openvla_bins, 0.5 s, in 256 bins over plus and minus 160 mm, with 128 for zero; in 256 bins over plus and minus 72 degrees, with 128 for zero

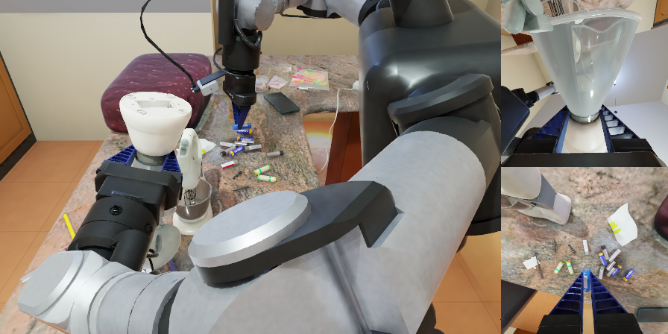R -33 -109 939, -12 84 54, -39 -54 75, 14. L -161 -28 603, 4 -58 81, -98 -17 -8, 54. Camera 588, 0 -81 -59

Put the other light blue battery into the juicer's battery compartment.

119 68 36 119 115 141 17 128 128 128 128 128 128 32
